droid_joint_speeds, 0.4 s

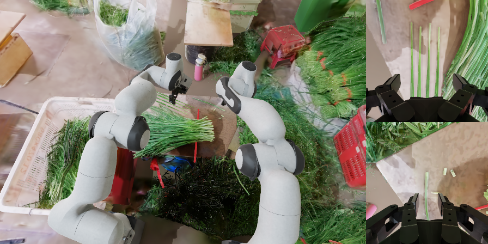R joints 9 57 5 -61 6 124 70, 780 -110 119, 7 19 -98, -96 29 -2, 32. L joints -7 53 -5 -68 4 121 47, 752 174 110, 1 -1 -100, -97 24 -1, 85. Camera 12 -28 1130, 49 11 -86, 21 -98 -1

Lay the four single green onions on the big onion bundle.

[0.01, 0.16, 0.00, 0.25, 0.00, -0.10, 0.01, 0.62, -0.01, 0.10, 0.00, 0.14, 0.00, -0.04, 0.00, 0.00]
